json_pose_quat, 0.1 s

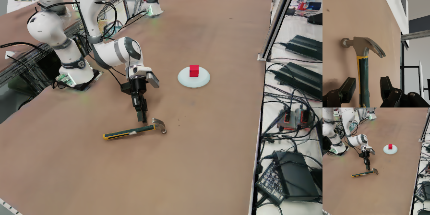R 542 -191 74, 47 -74 -48, 12 -48 87, 43. Camera 851 -533 646, -34 57 -75, 91 41 -11
{"arm": {"position": [0.542, -0.191, 0.074], "rotation": [0.477, 0.842, 0.175, 0.182], "gripper": 0.043}}

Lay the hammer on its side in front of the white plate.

{"arm": {"position": [0.553, -0.199, 0.054], "rotation": [0.468, 0.847, 0.177, 0.180], "gripper": 0.042}}
